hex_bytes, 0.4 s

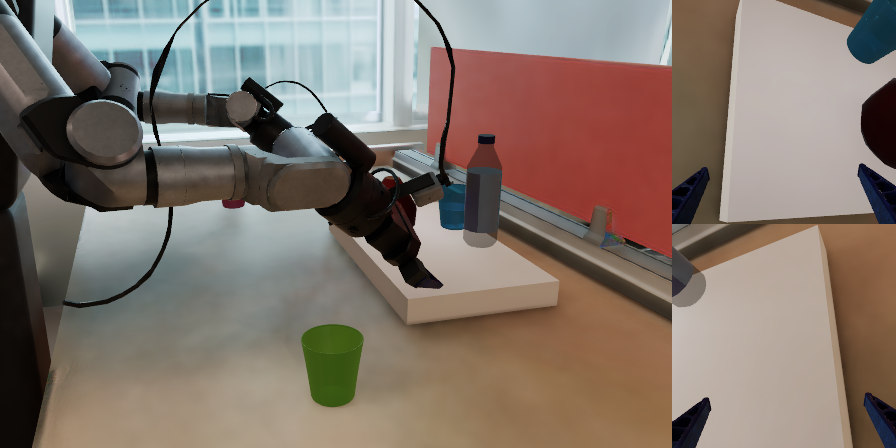R 141 368 956, 66 59 47, 26 40 -88, 103. L 11 368 1391, 81 59 -7, 22 -40 -89, 103. Camera 467, 0 31 95, 100 1 0

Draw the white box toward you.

80B7CA81E800800800000800800800800800800000
